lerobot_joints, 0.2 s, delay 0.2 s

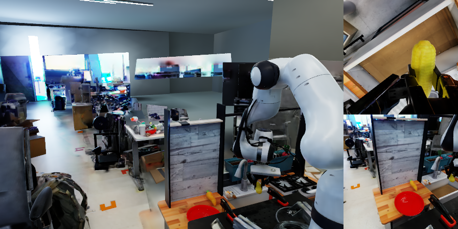R joints -3 42 -9 -128 35 177 -13, 497 -175 124, 11 -9 -99, 53 85 -1, 27. Camera -351 598 763, 93 -30 -22, -31 -95 0
{"j1.pos": -3.2, "j2.pos": 42.3, "j3.pos": -9.0, "j4.pos": -128.1, "j5.pos": 35.4, "j6.pos": 176.6, "j7.pos": -13.4, "grip.pos": 31}

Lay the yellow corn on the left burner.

{"j1.pos": -4.8, "j2.pos": 47.9, "j3.pos": -14.0, "j4.pos": -119.3, "j5.pos": 38.0, "j6.pos": 174.0, "j7.pos": -5.5, "grip.pos": 0}
